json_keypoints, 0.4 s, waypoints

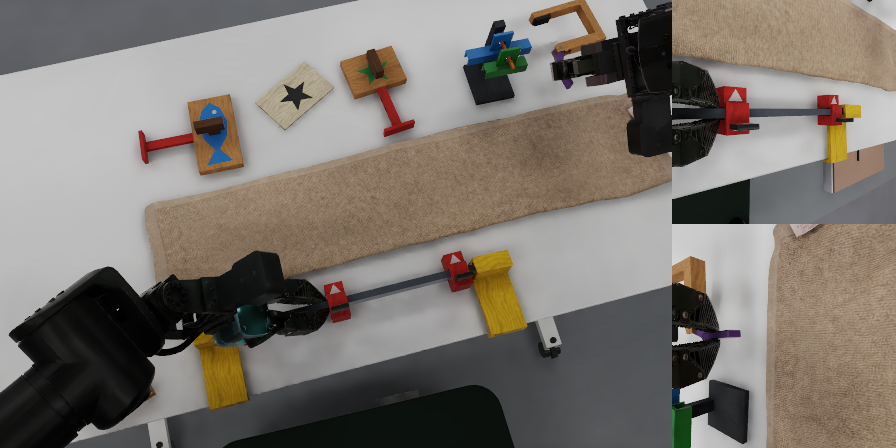R 622 -414 55, 50 3 -87, -5 100 1, 8. L 348 32 27, 0 -71 -71, -100 -2 1, 10. Camera 170 50 856, 33 -8 -94, -23 -97 0
{"right": {"points": [561.8, -418.0, 159.4, 622.2, -428.2, 55.2, 620.8, -400.5, 55.4]}, "left": {"points": [347.8, 116.7, 112.1, 333.2, 31.4, 27.6, 363.3, 31.9, 27.3]}}

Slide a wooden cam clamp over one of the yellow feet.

{"right": {"points": [474.8, -363.3, 207.7, 524.5, -396.8, 103.3, 532.8, -378.6, 103.3]}, "left": {"points": [347.7, 116.7, 112.4, 338.3, 31.5, 27.8, 358.3, 31.9, 27.6]}}
